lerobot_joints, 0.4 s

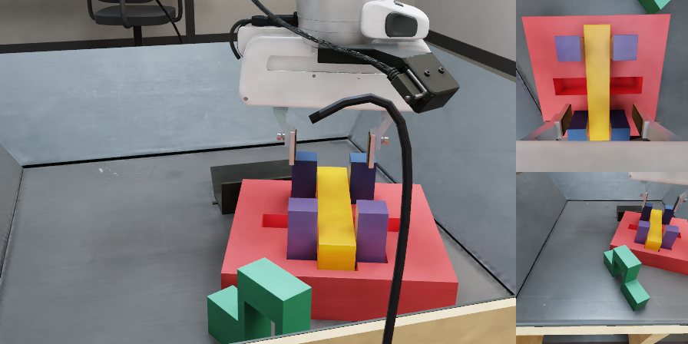R joints -11 36 1 -95 -1 130 -33, 675 -111 130, -1 0 -100, -94 34 1, 78. Camera 430 -727 390, 23 89 -39, 97 -25 0
{"j1.pos": -10.5, "j2.pos": 35.5, "j3.pos": 1.3, "j4.pos": -94.9, "j5.pos": -1.1, "j6.pos": 130.3, "j7.pos": -33.2, "grip.pos": 100}

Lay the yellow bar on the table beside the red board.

{"j1.pos": -10.9, "j2.pos": 37.7, "j3.pos": 1.3, "j4.pos": -95.1, "j5.pos": -1.7, "j6.pos": 133.2, "j7.pos": -33.5, "grip.pos": 80}
